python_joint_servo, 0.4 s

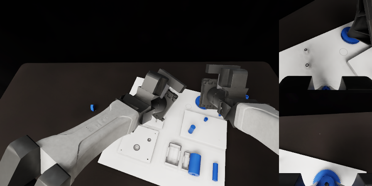R joints -4 119 78 1 1 0, 528 -284 31, 76 -6 -65, -7 -100 0, 30. L joints -36 139 111 -13 9 8, 491 -122 22, 51 -55 -66, -74 -68 0, 11. Camera 175 -36 559, 59 0 -80, 0 -100 -1
right.servo_j([-0.061, 2.084, 1.355, 0.021, 0.009, 0.005])
right.gripper.move(0.030)
left.servo_j([-0.622, 2.434, 1.936, -0.235, 0.154, 0.143])
left.gripper.move(0.011)

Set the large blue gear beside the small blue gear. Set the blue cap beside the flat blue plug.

right.servo_j([-0.061, 2.040, 1.410, -0.055, 0.011, 0.002])
right.gripper.move(0.000)
left.servo_j([-0.622, 2.395, 1.993, -0.306, 0.149, 0.138])
left.gripper.move(0.000)
